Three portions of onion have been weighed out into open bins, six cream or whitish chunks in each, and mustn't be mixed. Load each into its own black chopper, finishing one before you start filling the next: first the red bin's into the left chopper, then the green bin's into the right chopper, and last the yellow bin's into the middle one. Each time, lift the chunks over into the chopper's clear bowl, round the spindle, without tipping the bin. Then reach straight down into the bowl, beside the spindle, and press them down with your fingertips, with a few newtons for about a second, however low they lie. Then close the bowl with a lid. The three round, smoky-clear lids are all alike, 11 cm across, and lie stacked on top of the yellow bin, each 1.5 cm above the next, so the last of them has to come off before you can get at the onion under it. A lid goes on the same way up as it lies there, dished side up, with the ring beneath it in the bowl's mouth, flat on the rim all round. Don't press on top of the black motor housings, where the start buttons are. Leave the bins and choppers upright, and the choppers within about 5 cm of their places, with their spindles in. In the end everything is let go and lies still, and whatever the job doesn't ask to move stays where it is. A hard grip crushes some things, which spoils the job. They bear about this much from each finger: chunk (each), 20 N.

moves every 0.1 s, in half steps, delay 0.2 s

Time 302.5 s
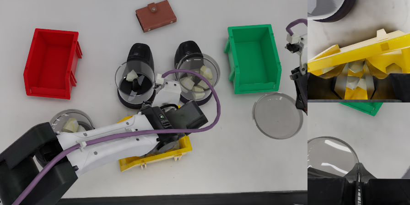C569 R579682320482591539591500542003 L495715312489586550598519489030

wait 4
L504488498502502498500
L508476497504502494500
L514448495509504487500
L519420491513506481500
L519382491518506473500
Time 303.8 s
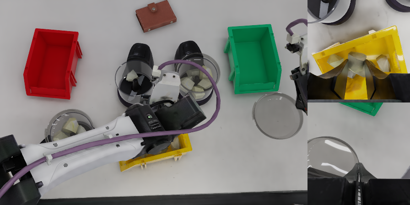C569 R579682320482591539591500542003 L498700313501582557599506489030

L449418609443498488500
L441472598434502494500
L450512567428510497500
L471534520434516500500
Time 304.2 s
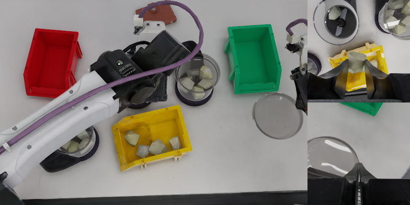C569 R579682320482591539591500542003 L493678331508587550600493496030

L488532499442518496500
L497530482456516497500
L500526476468512500500
L498514476480508501500
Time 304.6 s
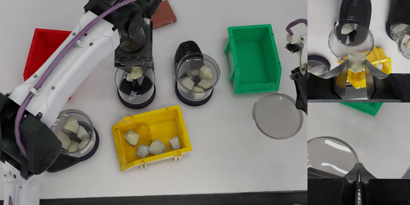C569 R579682320482591539591500542003 L488684342508597524600493498030

L501500482488506497500
L505492490494504496500
L506492494496504496500
L506492496
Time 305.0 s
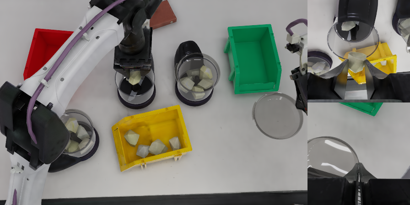C569 R579682320482591539591500542003 L486687340506599514600494496030

L506492496
L504496496
hold
hold
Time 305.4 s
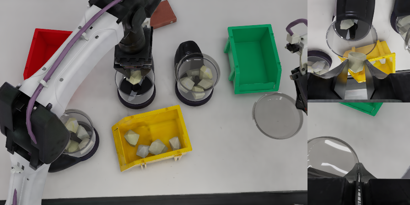C569 R579682320482591539591500542003 L487686339508599513600493495030

hold
hold
hold
hold
